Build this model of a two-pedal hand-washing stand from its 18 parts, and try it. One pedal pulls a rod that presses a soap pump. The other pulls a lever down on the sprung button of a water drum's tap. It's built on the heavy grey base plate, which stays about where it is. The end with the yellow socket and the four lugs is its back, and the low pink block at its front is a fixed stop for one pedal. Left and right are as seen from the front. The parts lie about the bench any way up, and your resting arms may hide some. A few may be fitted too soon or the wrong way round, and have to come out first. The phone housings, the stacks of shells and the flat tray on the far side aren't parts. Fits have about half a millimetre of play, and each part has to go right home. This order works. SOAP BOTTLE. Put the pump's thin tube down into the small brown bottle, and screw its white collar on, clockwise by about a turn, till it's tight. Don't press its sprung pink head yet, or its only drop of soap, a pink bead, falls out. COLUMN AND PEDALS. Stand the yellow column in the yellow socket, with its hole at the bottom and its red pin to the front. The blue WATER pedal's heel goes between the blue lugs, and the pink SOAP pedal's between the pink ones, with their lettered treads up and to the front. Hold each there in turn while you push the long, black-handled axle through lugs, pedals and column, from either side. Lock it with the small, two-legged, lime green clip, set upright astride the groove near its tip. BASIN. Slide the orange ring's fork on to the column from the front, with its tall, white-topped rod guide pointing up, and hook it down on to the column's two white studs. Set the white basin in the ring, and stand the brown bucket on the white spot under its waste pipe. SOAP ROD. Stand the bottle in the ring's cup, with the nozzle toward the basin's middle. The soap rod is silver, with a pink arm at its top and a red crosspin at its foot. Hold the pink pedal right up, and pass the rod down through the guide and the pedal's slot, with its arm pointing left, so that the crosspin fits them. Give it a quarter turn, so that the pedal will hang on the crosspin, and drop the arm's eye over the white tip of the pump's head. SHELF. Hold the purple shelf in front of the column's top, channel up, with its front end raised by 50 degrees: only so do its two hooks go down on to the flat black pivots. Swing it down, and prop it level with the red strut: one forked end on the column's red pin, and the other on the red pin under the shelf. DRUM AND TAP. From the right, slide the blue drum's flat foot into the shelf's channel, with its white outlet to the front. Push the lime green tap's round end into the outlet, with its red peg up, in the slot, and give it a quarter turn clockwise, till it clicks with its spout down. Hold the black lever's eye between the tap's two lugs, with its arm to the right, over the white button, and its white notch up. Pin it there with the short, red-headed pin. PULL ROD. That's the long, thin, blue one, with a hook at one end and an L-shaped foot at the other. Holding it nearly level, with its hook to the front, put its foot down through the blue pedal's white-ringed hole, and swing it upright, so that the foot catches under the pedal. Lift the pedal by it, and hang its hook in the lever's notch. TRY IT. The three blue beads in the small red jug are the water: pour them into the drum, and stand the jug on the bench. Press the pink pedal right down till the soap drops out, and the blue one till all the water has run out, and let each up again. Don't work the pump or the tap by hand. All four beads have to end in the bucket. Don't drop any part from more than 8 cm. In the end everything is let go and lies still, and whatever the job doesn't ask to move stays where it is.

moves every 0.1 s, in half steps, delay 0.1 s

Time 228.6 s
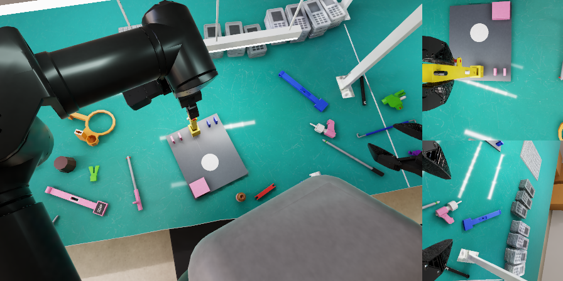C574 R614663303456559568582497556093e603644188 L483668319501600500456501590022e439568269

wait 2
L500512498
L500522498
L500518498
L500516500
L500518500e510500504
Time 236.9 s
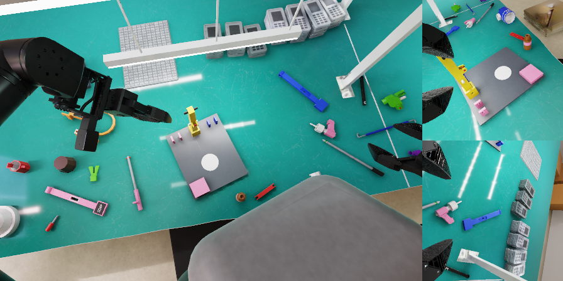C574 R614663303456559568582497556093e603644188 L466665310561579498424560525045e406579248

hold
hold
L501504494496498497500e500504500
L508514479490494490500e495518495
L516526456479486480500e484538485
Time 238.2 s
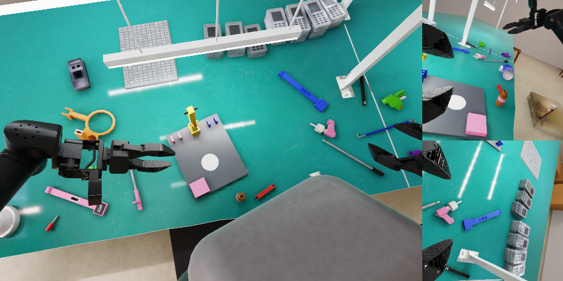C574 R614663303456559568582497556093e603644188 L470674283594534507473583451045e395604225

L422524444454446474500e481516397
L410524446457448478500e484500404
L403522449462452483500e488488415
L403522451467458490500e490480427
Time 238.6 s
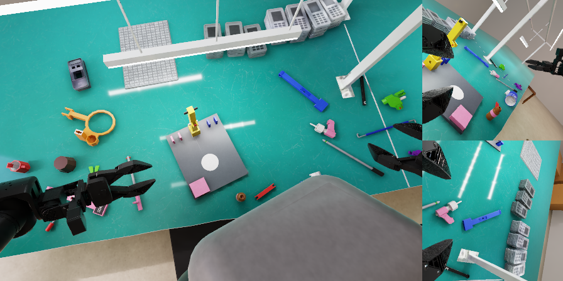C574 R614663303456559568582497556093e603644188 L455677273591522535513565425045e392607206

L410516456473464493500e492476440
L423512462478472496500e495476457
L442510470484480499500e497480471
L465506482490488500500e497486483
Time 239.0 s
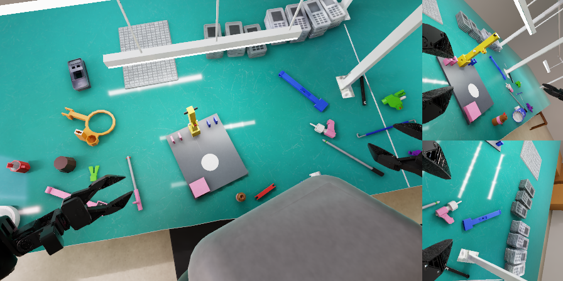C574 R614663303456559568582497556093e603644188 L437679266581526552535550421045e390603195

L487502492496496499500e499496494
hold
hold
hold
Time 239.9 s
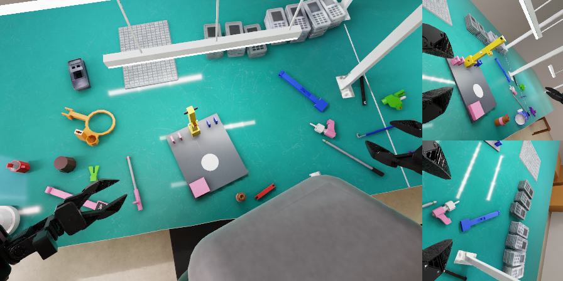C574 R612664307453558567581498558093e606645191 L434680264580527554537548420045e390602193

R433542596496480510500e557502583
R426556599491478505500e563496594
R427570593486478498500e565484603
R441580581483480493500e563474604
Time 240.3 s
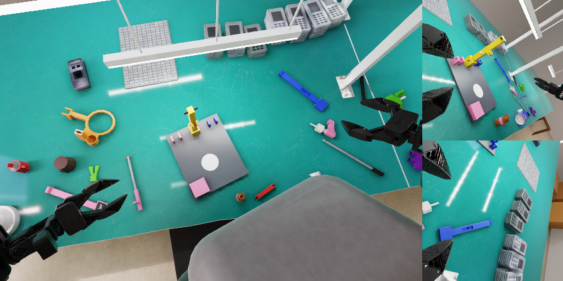C574 R600674326443558558573504568093e617644207 L434680264580527554537548420045e390602193

R466592565480484486500e560464602
R497594550477490478500e555454595
R526590535478494472500e549448583
R552580525483498471500e541448570
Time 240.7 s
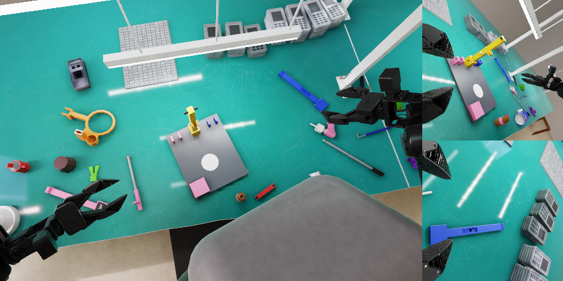C574 R596692339446572543567505574093e629637226 L434680264580527554537548420045e390602193

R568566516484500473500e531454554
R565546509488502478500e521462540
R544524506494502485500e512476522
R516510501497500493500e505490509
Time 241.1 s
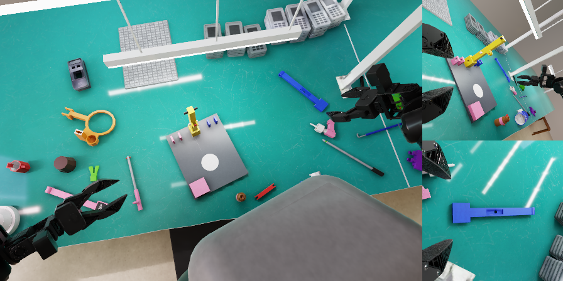C574 R608704342460584536568500573093e635628237 L434680264580527554537548420045e390602193

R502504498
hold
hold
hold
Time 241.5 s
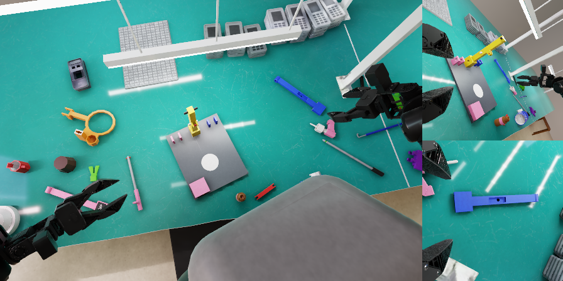C574 R609704342462585536568500573093e636627238 L434680264580527554537548420045e390602193

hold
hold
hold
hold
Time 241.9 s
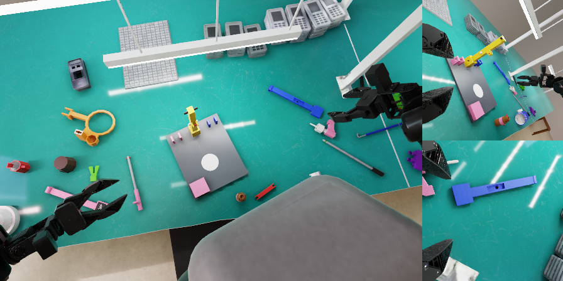C574 R609705342462585536568500573093e636627238 L434680264580527554537548420045e390602193

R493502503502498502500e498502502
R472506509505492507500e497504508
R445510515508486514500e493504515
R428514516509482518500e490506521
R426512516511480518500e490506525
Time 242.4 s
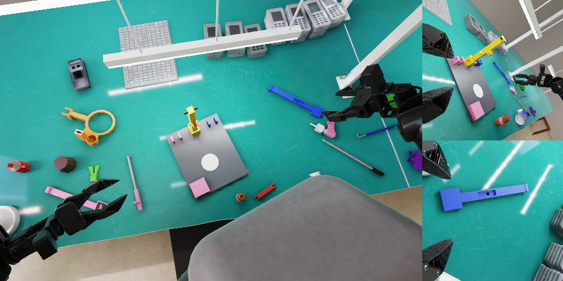C574 R601706344453581536562501578093e635628239 L434680264580527554537548420045e390602193

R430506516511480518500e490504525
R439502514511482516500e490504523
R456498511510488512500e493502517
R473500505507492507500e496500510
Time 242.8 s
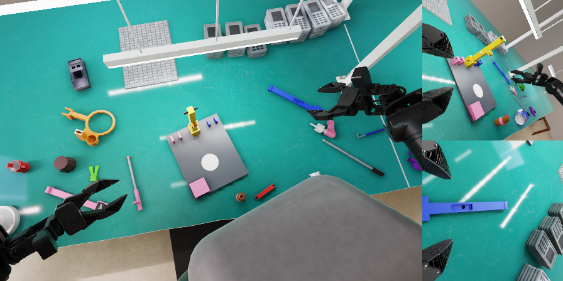C574 R588706347439571535551501586093e633628244 L434680264580527554537548420045e390602193

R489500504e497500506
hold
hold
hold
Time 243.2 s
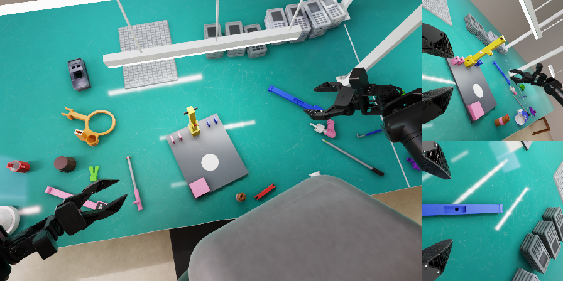C574 R585706348437569535549500587093e632629245 L434680264580527554537548420045e390602193

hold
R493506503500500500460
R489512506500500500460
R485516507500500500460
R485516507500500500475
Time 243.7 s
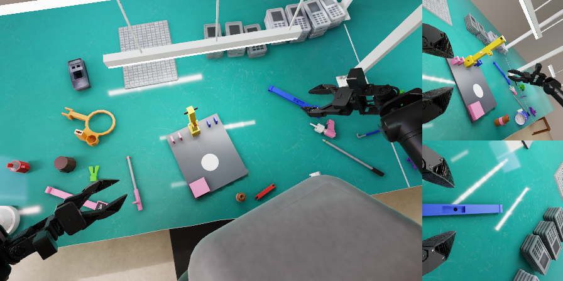C574 R584708348437569535549500587063e631630246 L434680264580527554537548420045e390602193

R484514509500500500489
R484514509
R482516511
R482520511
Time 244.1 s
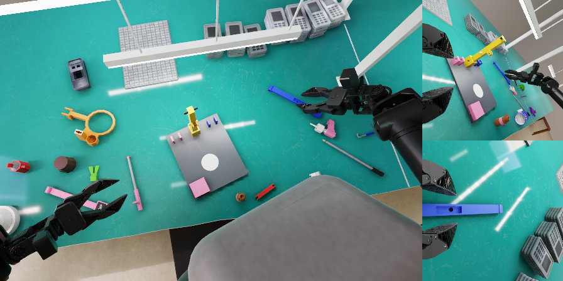C574 R581711350437569535549501587045e628632248 L434680264580527554537548420045e390602193

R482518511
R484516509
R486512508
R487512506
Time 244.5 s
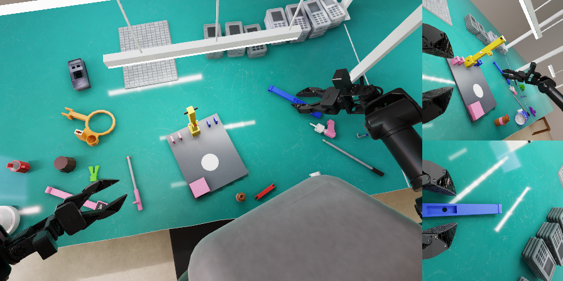C574 R578715352437569535549501587045e625634250 L434680264580527554537548420045e390602193

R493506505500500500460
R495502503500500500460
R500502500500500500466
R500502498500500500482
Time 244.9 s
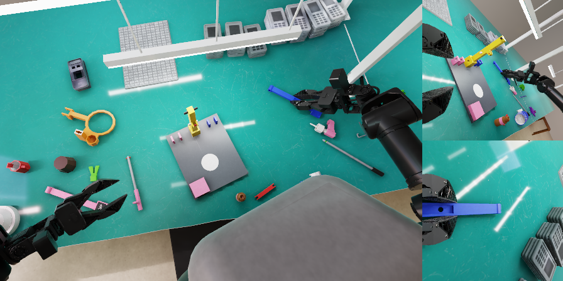C574 R577715353437569535549500587020e624635251 L434680264580527554537548420045e390602193

R500502498500502500482
R500502498500502500482
R500490498
R500478498
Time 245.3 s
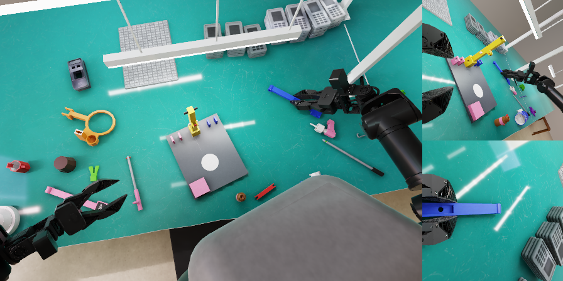C574 R577715353437569536549500587020e624635251 L434680264580527554537548420045e390602193

R500470502
R499466504
R500468502
R502468502
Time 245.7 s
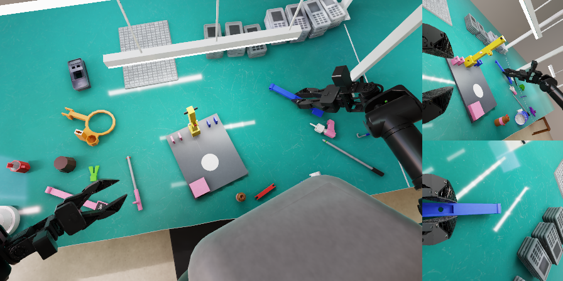C574 R577710352437569535549501587020e626633250 L434680264580527554537548420045e390602193

R502480502
R500490502
hold
R500496502
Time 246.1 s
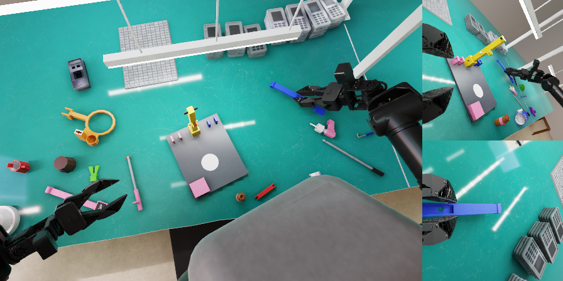C574 R577707352437569535549501587020e628632249 L434680264580527554537548420045e390602193

R502496502
R502496502
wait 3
R492498499499500504490e498502500
R469492493498502510490e497506495
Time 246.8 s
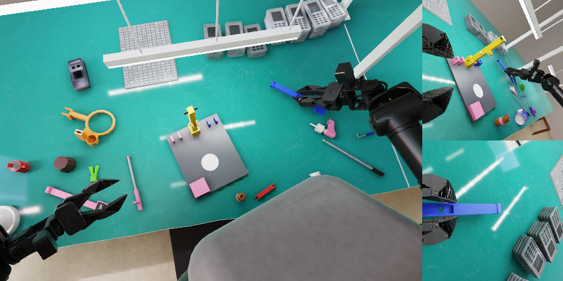C574 R576707352437569535549501587020e628632249 L434680264580527554537548420045e390602193

R438486481497504520490e496510487
R410478466493506529490e496514479
R394470453488508536490e495518473
R382460443485508542490e495518469
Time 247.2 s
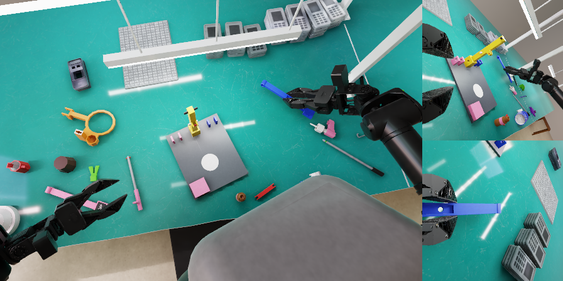C574 R563703348428559536552513584020e627634246 L434680264580527554537548420045e390602193

R377450434480508545490e494520464
R379444424474508546490e493520460
R382436419472506546490e493518458
R393430415470506544490e495516457
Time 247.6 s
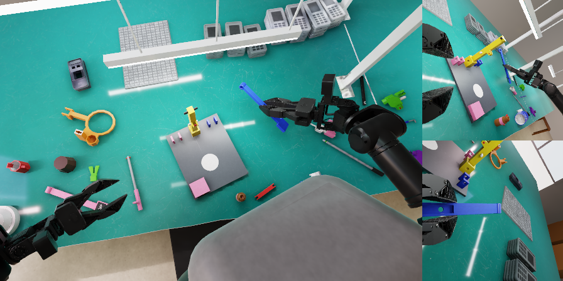C574 R538691335414538534549543576020e626637239 L434680264580527554537548420045e390602193

R404428412469504541490e495514457
R417428417472502536490e495512459
R432434425474500532490e496510463
R446440436477498527490e497506469
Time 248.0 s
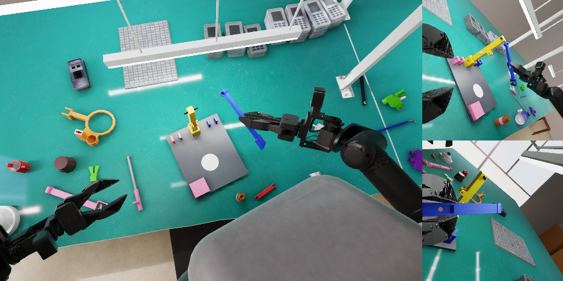C574 R519676318407519530535570562020e625640231 L434680264580527554537548420045e390602193

R464458451483498517490e498504477
R478472472490498510490e498502486
R492490488495500505490e499502494
R498496500
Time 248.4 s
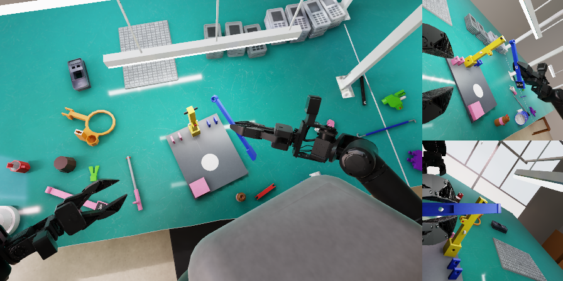C574 R513669309404512527525580554020e625641227 L434680264580527554537548420045e390602193

hold
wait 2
R483496483490500512490e488510490
R445486442464500545490e458534462
R409470405435502580490e419556427
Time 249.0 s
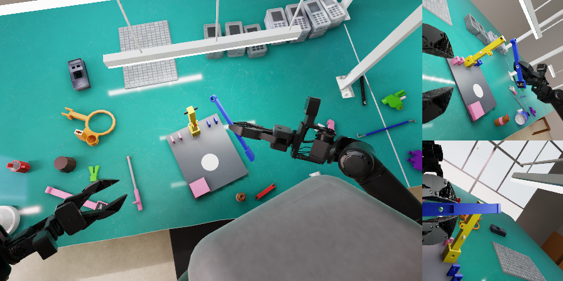C574 R510666307404504527518585549020e622643224 L434680264580527554537548420045e390602193

R402456400418508601490e387560403
R420446425415516607490e376546397
R449458457427518591490e387526412
R472480477454514557490e423512442
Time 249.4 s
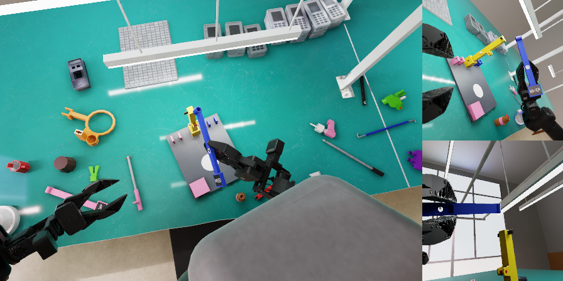C574 R494655291421458545453588500020e603652208 L434680264580527554537548420045e390602193

R488498490480506521490e470502476
R498504498495500503490
hold
hold
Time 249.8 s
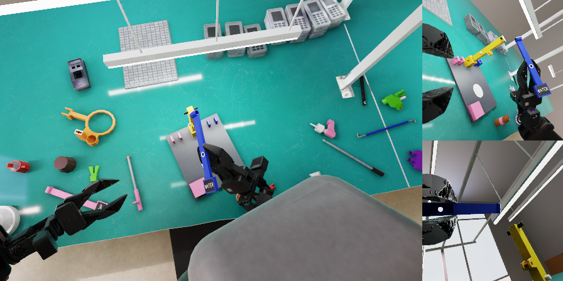C574 R491653289431452554438578490020e595654202 L434680264580527554537548420045e390602193

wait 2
L519492507504506499500e501502504
L571470526514526500500e501510520
L632438549530554503500e503518543
L668406561545574510500e505520568
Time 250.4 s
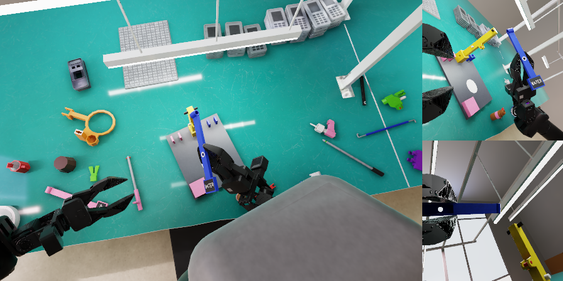C574 R491654289431452554439578490020e595654202 L444677266586526543525552418045e391603197

L672392560559582522500e508512583
L651390554569584536500e509498591
L619398551575576545500e512486593
L582412553573562547500e512474583
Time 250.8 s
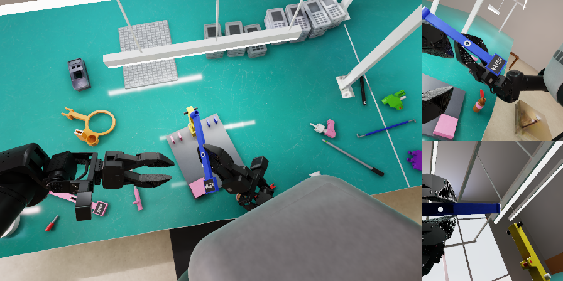C574 R491654289431452554439578490020e595654202 L476660275593538500468579447045e392605212

L551430547562544541500e511472567
L528452535540524527500e507478540
L511476516516508511500e504490515
L503492505
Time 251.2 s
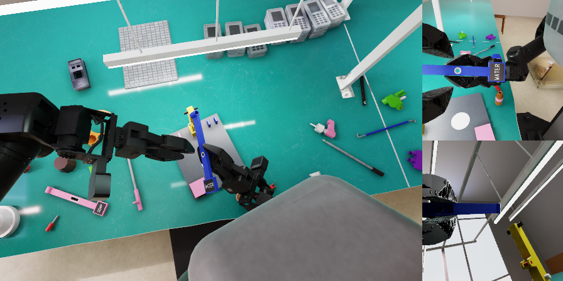C574 R491654289431452554439578490020e595654202 L485649282579561494439578488045e394601224

hold
hold
hold
L506506501500500500488
L513512498500500500488
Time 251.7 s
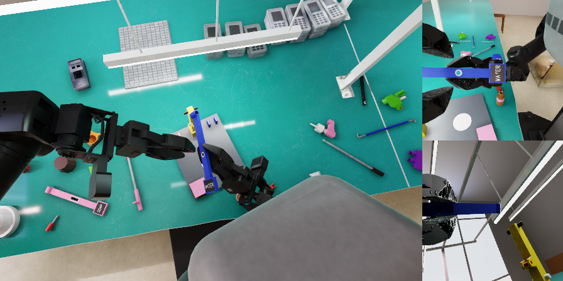C574 R491654289431452554439578490020e595654202 L485649283579561494438578489044e394601224

L517512497500500498491
L517510497
L515510496
L511506498
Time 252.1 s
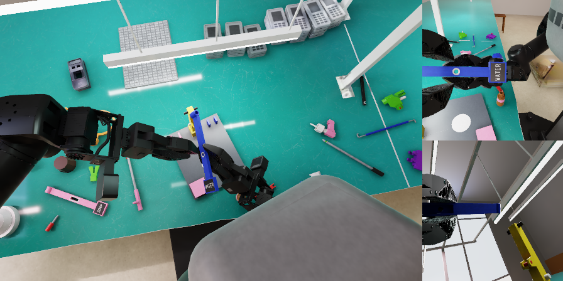C574 R491654289431452554439578490020e595654202 L488651282579561495439578489034e394602224

L510504500
L510506500
L513506498
L511506498
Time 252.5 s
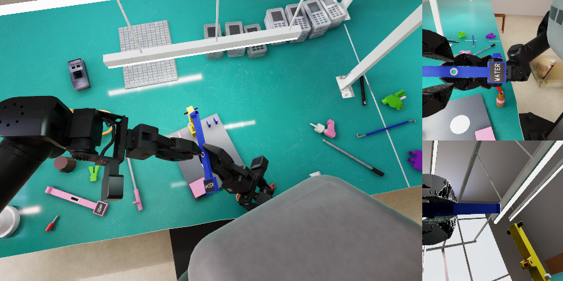C574 R491654289431452554439578490020e595654202 L490653282579561495439578489034e395603225

L511506498
L509506497
L508504499
L508504499
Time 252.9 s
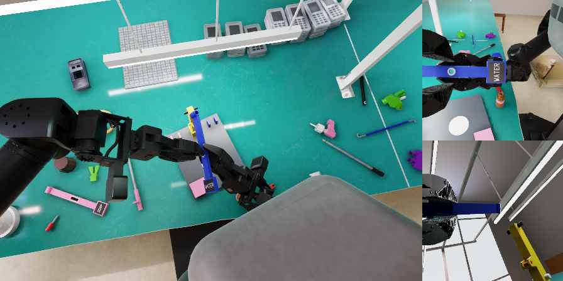C574 R491654289431452554439578490020e595654202 L491654282579561495439578489034e395603225

L508504499
L509504497
L509504497
L506504499
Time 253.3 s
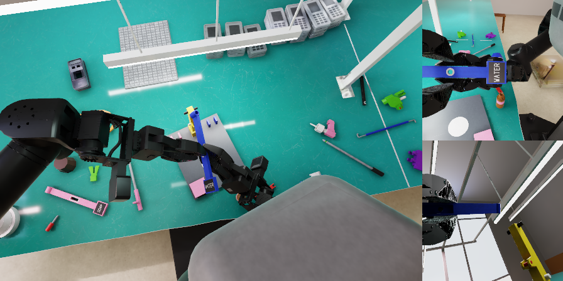C574 R491654289431452554439578490020e595654202 L493654282579561495439578489034e395604226

L506504499
L506504499
L507504497
L509506497
